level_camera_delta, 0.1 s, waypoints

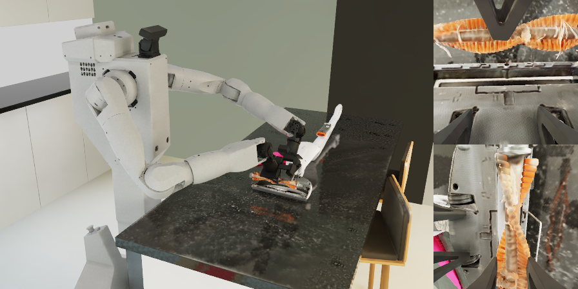R 258 788 1730, 38 81 45, -40 58 -71, 27. L 303 797 1810, -30 82 -49, -85 1 53, 61. Base. Camera 885, 0 34 94, 100 0 0

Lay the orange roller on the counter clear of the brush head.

R500480490500500499473 L500500500501500500501 B500500500
